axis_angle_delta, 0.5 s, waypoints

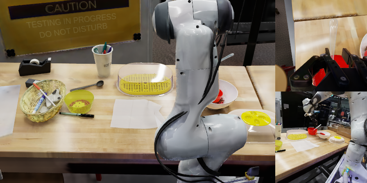R 567 -311 136, -25 -49 -83, -91 41 4, 36. Camera -654 353 917, 78 -21 -59, -26 -97 0

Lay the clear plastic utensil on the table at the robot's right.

position: -0.9 -2.0 -3.2; rotation: -0.73 -0.54 0.42 2.5; gripper: 3.6
